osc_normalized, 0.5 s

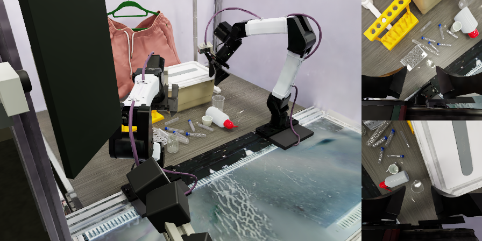R 285 -179 171, 27 57 -78, 93 -36 6, 76. L 164 172 167, 56 -44 -70, -62 -79 0, 87. Camera -684 659 723, 71 -48 -52, -57 -82 0

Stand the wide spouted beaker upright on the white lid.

[-0.120, -0.186, -0.262, 0.153, -0.034, -0.197, -0.74, 0.000, 0.000, 0.000, 0.000, 0.000, 0.000, -1.00]
